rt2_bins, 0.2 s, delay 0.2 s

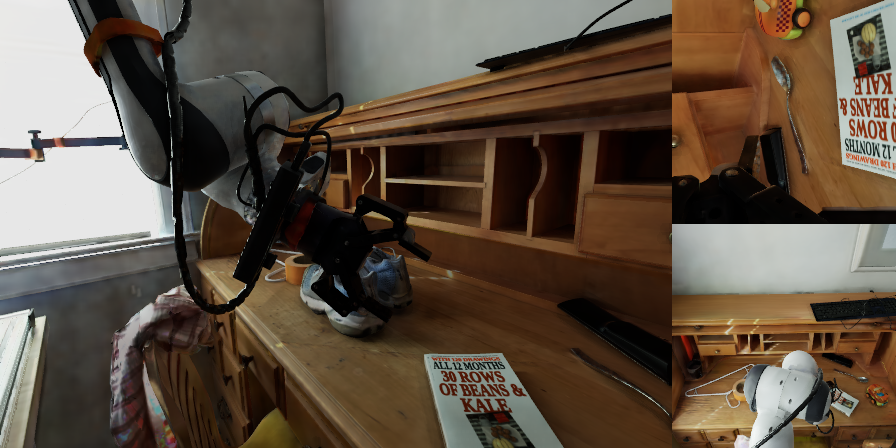R 474 -320 144, 43 -76 -49, -27 41 -87, 87. Camera 191 -556 298, 59 78 -20, 79 -61 -4

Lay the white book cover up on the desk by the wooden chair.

0 128 128 128 128 128 128 1
